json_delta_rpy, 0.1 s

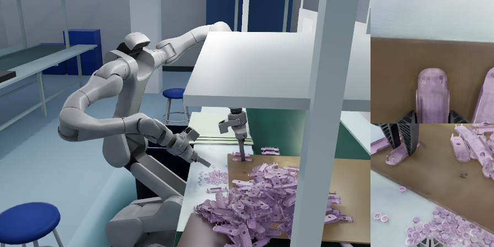R 237 -31 64, 43 63 -64, 83 -56 0, 0. L 328 202 24, 17 7 -98, -41 91 0, 29. Base. Camera 819 -1413 809, -42 84 -34, 89 45 0

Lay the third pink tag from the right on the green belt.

{"left": {"position": {"x": 0.1, "y": 0.0, "z": 2.2}, "grip": 0.21}}
